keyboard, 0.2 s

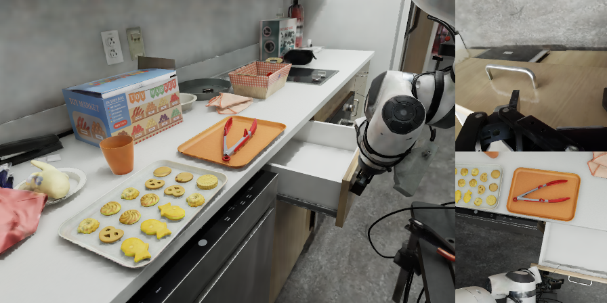R 360 462 714, 17 77 61, -60 58 -56, 88. Camera 577, -2 46 89, 100 5 0

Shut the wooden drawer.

> a40 f1 w25 i3 e2 j10
